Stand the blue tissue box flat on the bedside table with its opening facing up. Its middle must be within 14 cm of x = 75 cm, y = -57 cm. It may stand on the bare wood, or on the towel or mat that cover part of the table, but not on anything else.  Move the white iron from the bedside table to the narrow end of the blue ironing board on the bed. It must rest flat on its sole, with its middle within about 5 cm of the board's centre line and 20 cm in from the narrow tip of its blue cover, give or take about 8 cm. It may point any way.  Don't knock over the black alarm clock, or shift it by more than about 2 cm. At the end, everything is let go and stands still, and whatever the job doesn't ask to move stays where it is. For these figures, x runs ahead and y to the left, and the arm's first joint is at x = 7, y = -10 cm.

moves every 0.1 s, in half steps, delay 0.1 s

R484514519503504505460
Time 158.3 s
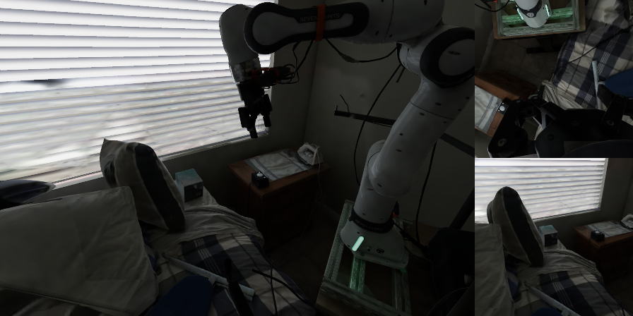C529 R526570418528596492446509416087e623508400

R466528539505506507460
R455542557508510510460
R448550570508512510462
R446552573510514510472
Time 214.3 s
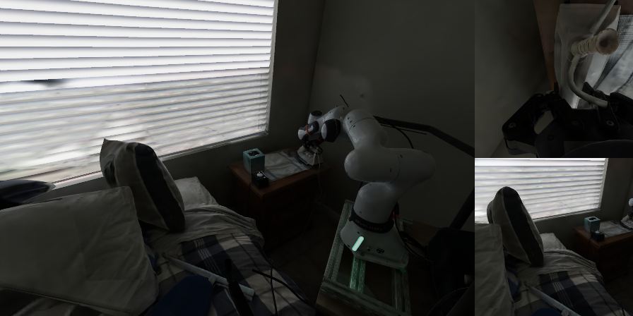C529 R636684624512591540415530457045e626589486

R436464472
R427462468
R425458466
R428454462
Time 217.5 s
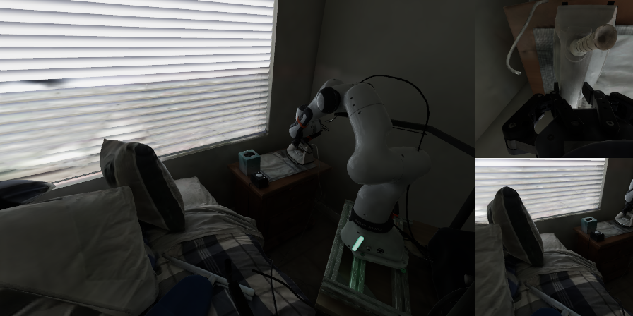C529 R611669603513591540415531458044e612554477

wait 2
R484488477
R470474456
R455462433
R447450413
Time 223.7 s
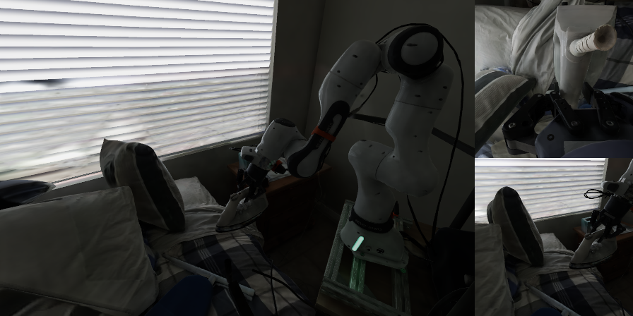C529 R507641423460592500568530433044e616509418

R446480409497466508490
R445482411497466506490
R443484412499466506490
R443486414499468506490
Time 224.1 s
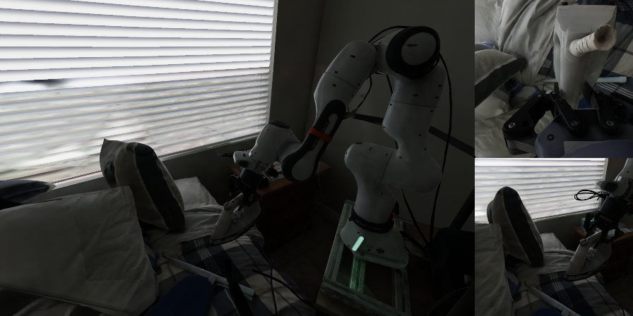C529 R502641411460591493576529442044e612510418

R441488414499470506490
R441488414499472506490
R439486413499472508490
R437486413499474508490e452512497
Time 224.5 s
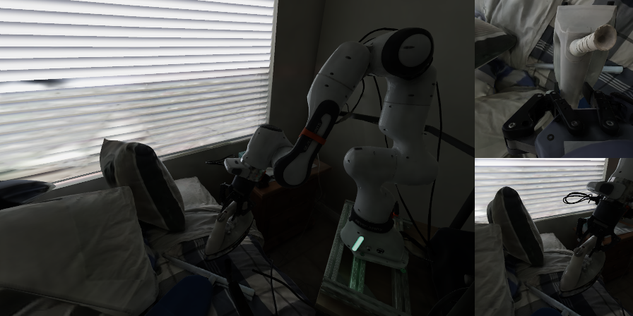C529 R495641396461591486584529454044e605511416

R436484417499476508490
R436486415497478508490
R435484413496478509490
R433486410494480509490
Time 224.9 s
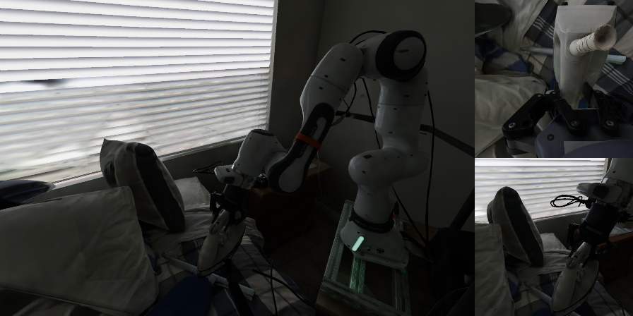C529 R489641385462591482588530462044e599513415

R432486408494482509490
R430484406492484509490
R428482405494486509490e435534531
R426480405494486509490e430544550
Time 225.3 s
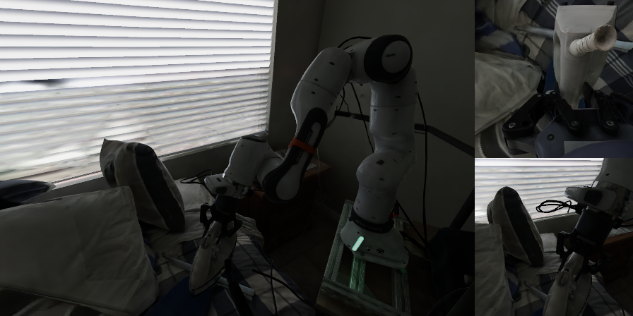C529 R483642371463590477591530471044e590517418

R424480405494486509490e424556567
R422480404490488510490
R419480398488488510490
R421478390486488510490
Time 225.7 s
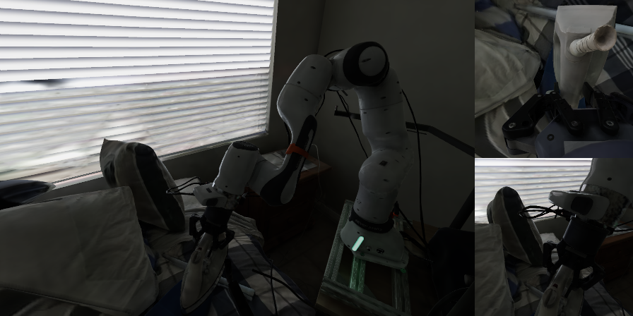C529 R477643360464590476592531478044e580524426

R422474382486486508490
R423472376484486507490
R424474374484486507490
R426474372484486509490e407658574
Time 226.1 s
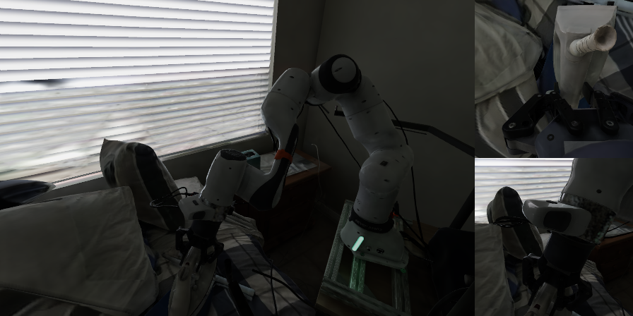C529 R470644348465590474593532484044e569539435

R431494377482488509490
R438506385480490507490
R446514396479492504490
R456510406477494502490
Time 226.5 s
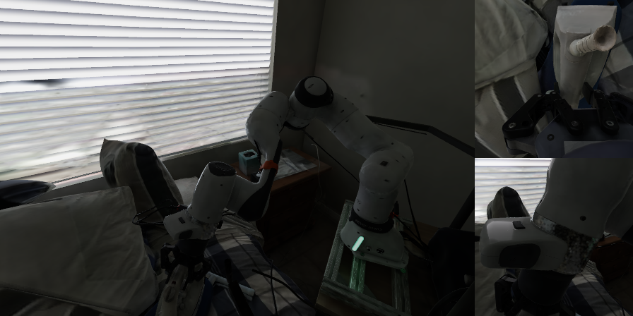C529 R464649340464590474593534487044e560558442

R466504419477494502490
R475494428479494504490
R483484436481494505490
R493472440485492505490
